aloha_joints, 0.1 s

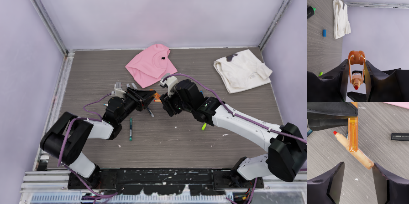R joints 45 81 57 -13 1 -2, 285 -23 170, 57 56 -60, 71 -70 3, 48. L joints -29 92 25 62 10 -88, 333 48 170, 77 -63 -9, 6 -6 100, 25. Camera -159 15 966, 49 3 -87, 0 -100 -3
[-0.498, 1.602, 0.442, 1.076, 0.181, -1.543, 0.28, 0.785, 1.409, 0.994, -0.231, 0.020, -0.030, 0.53]

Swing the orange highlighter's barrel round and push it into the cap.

[-0.500, 1.598, 0.440, 1.072, 0.181, -1.540, 0.00, 0.808, 1.362, 0.974, -0.230, 0.035, 0.004, 0.39]
